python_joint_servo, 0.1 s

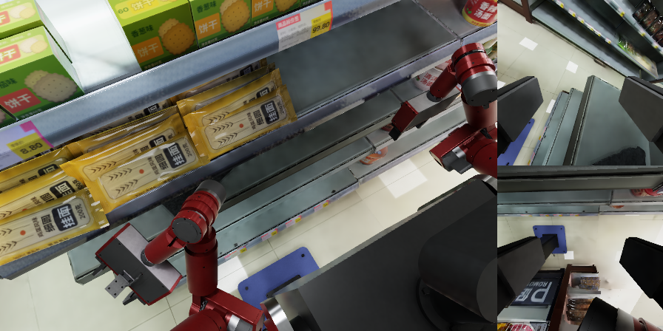R joints 140 -70 63 115 63 -141 -119, 290 -433 427, -2 1 -100, -1 -100 -1, 78. L joints -98 -121 138 -119 103 139 -86, 272 424 493, 8 72 -69, 87 29 40, 78. Camera 103 194 1173, 37 -20 -91, -48 -88 0
right.servo_j([2.446, -1.215, 1.098, 2.004, 1.101, -2.467, -2.083])
right.gripper.move(0.078)
left.servo_j([-1.707, -2.109, 2.409, -2.069, 1.797, 2.424, -1.493])
left.gripper.move(0.078)

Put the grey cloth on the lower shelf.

left.servo_j([-1.577, -2.049, 2.600, -2.067, 1.614, 2.460, -1.283])
